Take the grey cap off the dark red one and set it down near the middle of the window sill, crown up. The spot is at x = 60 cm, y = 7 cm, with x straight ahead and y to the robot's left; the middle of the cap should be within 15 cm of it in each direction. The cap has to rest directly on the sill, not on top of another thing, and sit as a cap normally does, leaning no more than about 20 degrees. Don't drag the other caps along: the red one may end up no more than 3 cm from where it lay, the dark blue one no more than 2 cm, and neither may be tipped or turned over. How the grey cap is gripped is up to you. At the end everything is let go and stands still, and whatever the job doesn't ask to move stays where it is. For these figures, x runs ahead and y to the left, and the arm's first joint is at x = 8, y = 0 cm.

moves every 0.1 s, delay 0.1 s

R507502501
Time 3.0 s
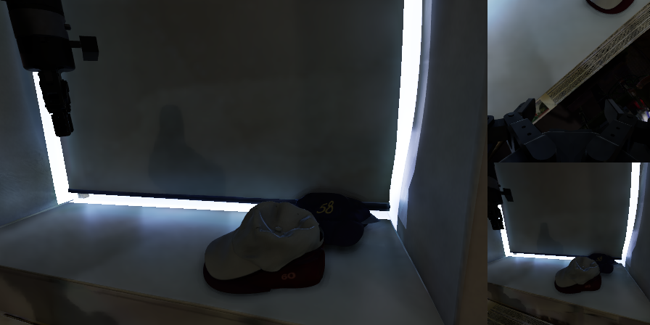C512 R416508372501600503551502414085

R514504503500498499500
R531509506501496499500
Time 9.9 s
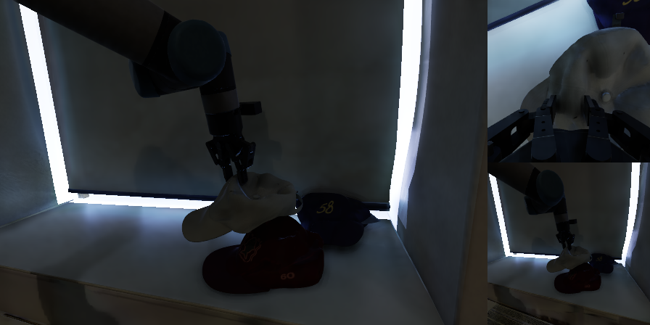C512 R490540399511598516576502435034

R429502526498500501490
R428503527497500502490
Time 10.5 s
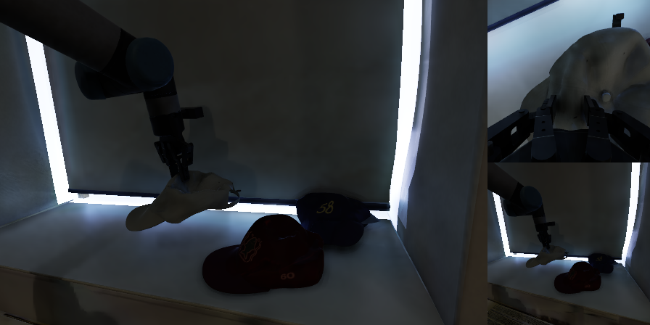C512 R449541415507599511576502435034

R428514526496500503490
R428517526496500503490
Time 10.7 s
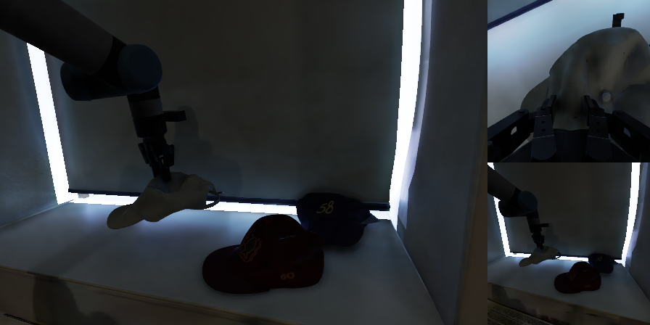C512 R440542419505599510576502435034

R432526524496500503490
R436533523497500503490
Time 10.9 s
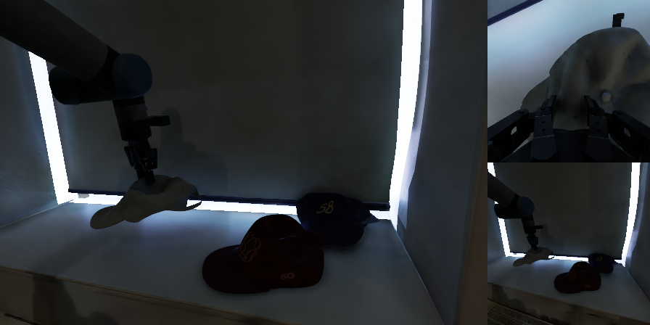C512 R424546425503600507576502435034

R454541517497500502490
R470545511
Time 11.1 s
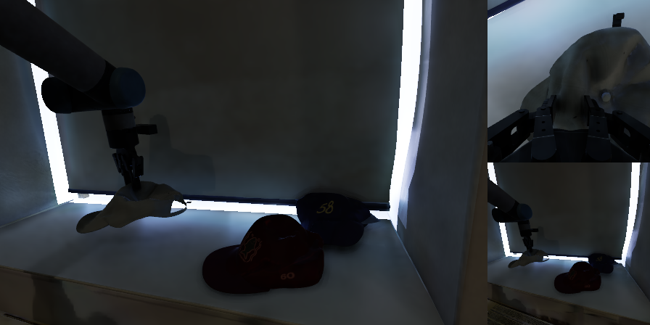C512 R414552429502600506576502435033

R487540504
R493532501
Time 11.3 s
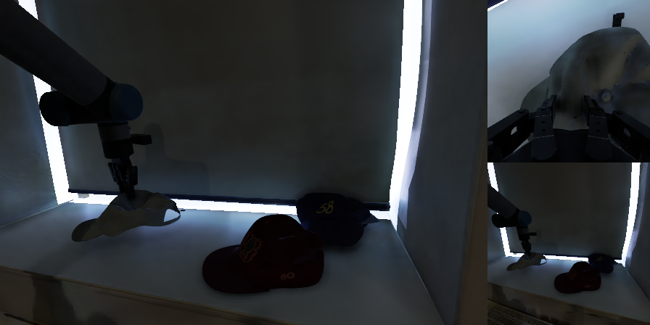C512 R411558430502600506576502435033

R498522499
R498519498
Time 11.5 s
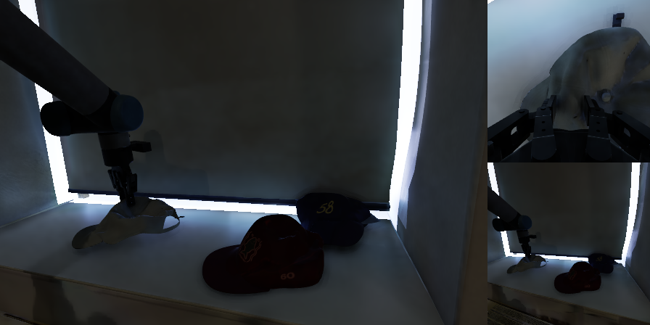C512 R411563431502600506576502435033

R499512498
R499507498
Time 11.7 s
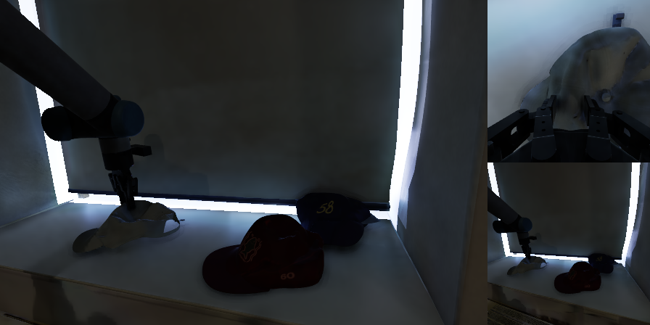C512 R411565431502600506576502435033

R499505498
R499504498
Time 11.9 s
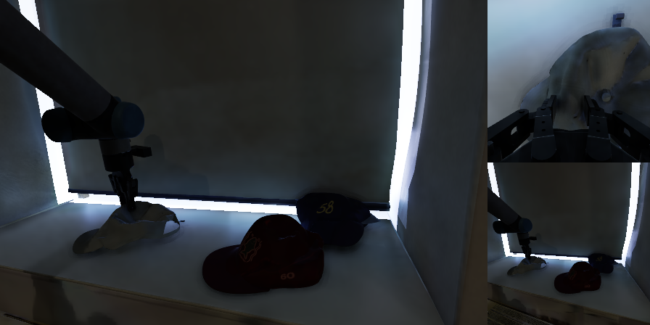C512 R411565430502600506576502435033

R499504498
R499504498
R499503499
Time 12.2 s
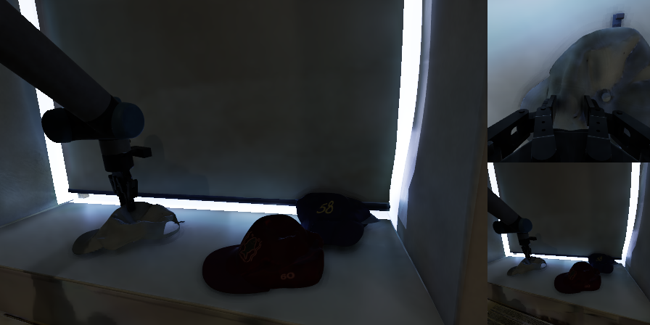C512 R411566430502600505576502435033

R499502500
hold
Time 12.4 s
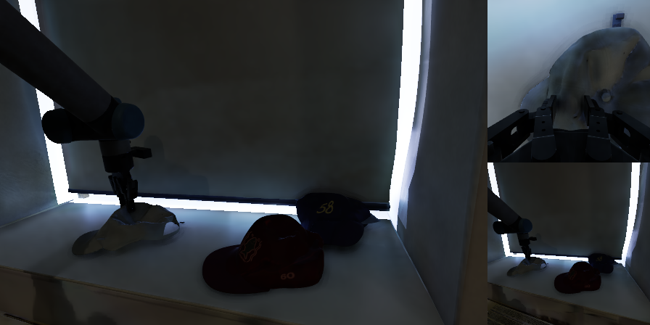C512 R410566430502600505576502435033

hold
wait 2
R500500500500500500539
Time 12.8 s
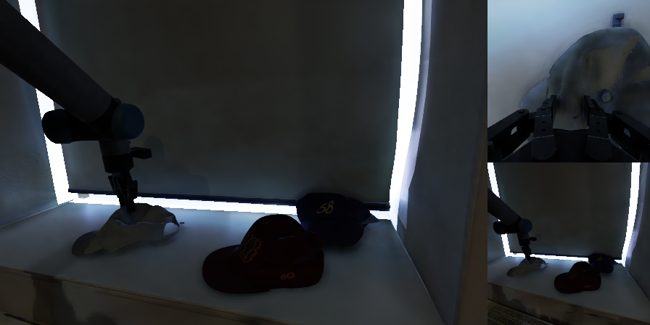C512 R410566430502600505576502435033

R500500500500500500539
R500499500500500500539
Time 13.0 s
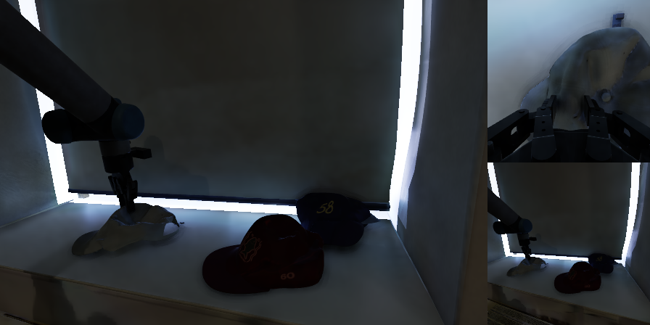C512 R410566430502600505576502435038

R500499500500500500530
R500492500500500500517
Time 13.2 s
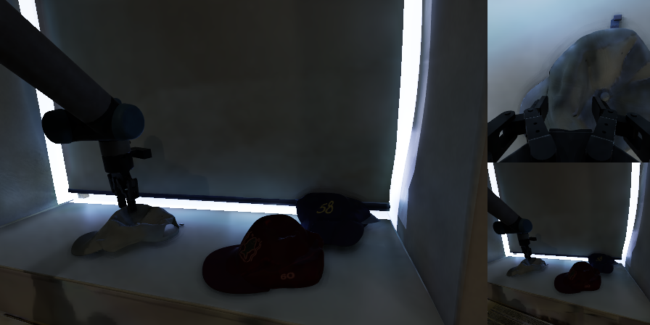C512 R410566430502600505576502435061

R500485500500500500505
R500468499
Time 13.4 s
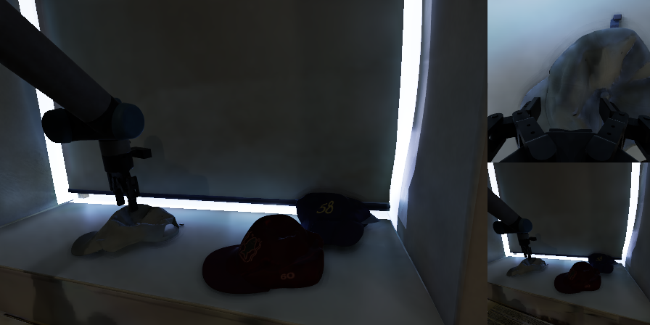C512 R410565430501600504576502435072

R500456499
R500446500
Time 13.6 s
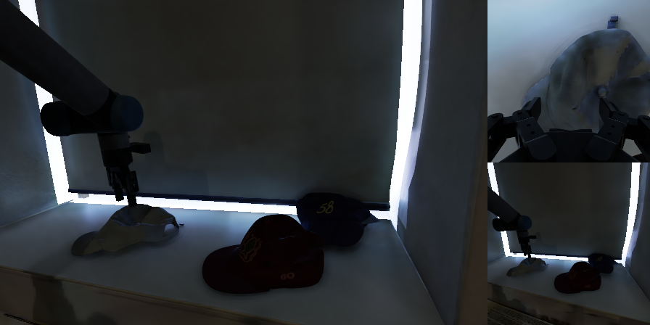C512 R410558429501600504576502435072

R501446501
R501458501
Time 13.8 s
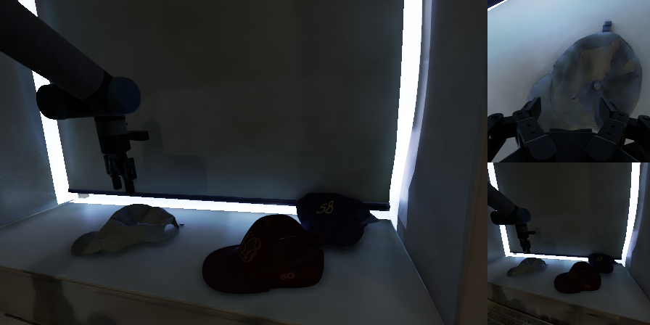C512 R410548429501600504576502435072

R501470501
R500485500
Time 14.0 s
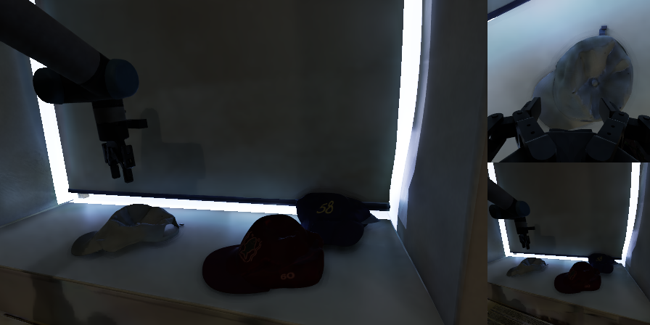C512 R410544430501600504576502435072

R501491500
R501496500
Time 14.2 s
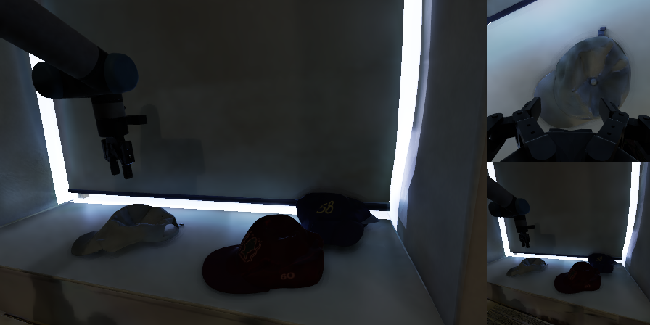C512 R410542430501600504576502435072

R501496500
R500496500
R501497500
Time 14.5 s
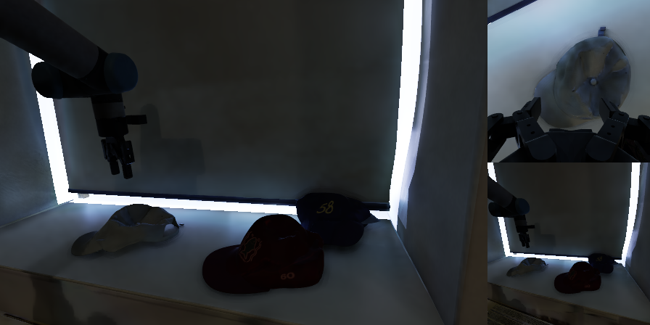C512 R410541430501600504576502435072

R501498501
hold
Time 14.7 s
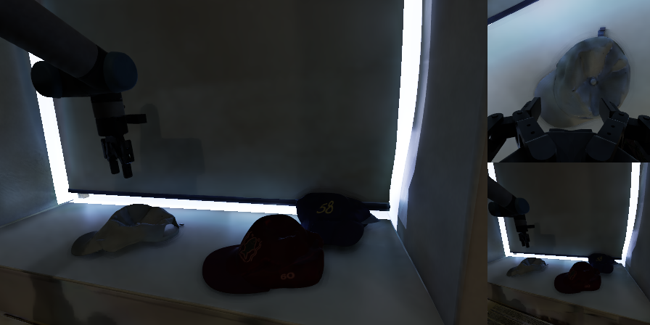C512 R410541430501600504576502435072

hold
hold
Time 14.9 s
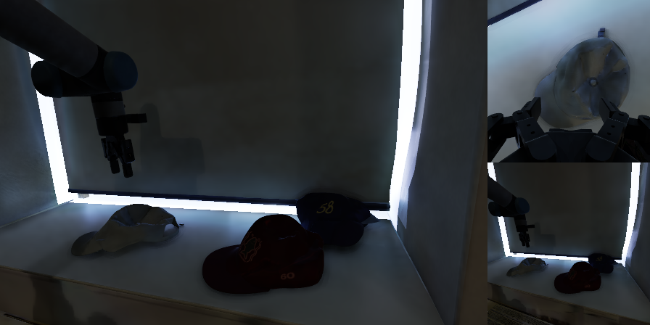C512 R410541430502600505576502435072

hold
hold
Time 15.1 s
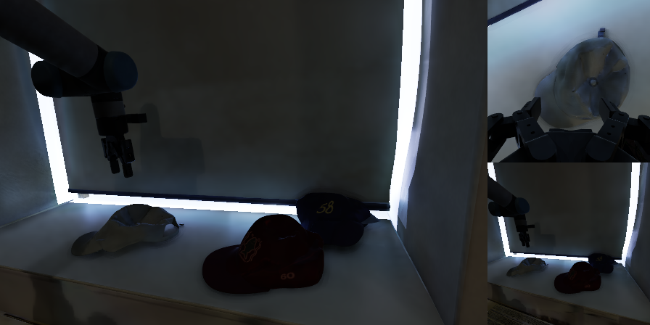C512 R410541430502600505576502435072

hold
hold
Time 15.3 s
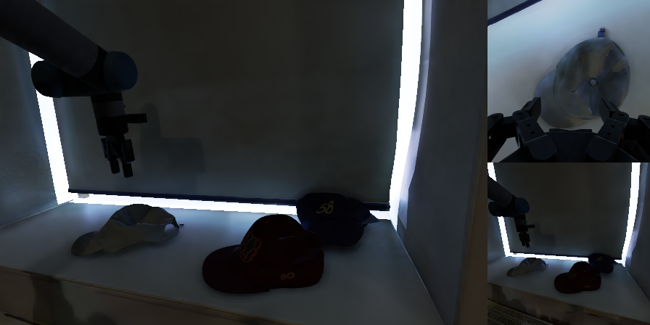C512 R410541430502600505576502435072

hold
hold
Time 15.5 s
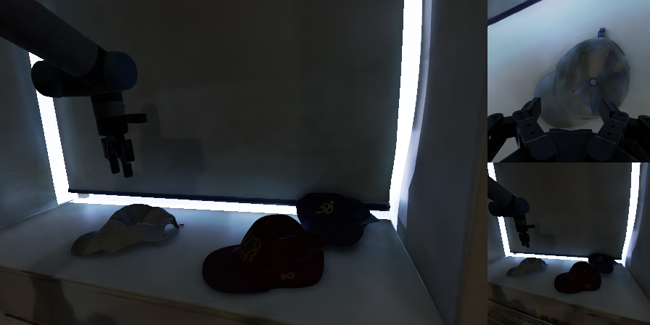C512 R410541430502600505576502435072

hold
hold
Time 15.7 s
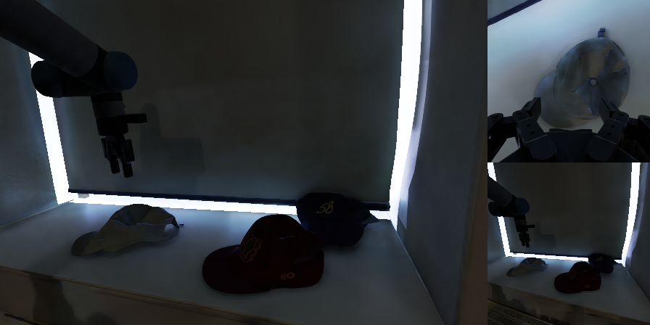C512 R410541430502600505576502435072

hold
hold
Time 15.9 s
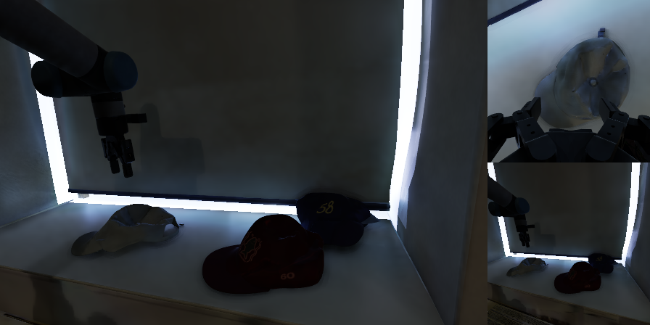C512 R410541430502600505576502435072

done
